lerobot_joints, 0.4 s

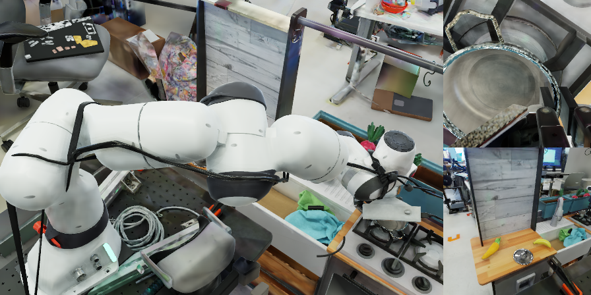R joints -56 75 30 -68 -36 143 -56, 627 -426 61, 17 0 -99, -56 82 -9, 7. Camera -215 -586 1061, 54 47 -70, 66 -75 0
{"j1.pos": -56.3, "j2.pos": 75.3, "j3.pos": 29.5, "j4.pos": -68.2, "j5.pos": -35.7, "j6.pos": 143.0, "j7.pos": -55.7, "grip.pos": 9}

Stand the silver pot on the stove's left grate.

{"j1.pos": -56.5, "j2.pos": 75.2, "j3.pos": 29.5, "j4.pos": -68.4, "j5.pos": -35.7, "j6.pos": 143.0, "j7.pos": -55.7, "grip.pos": 40}
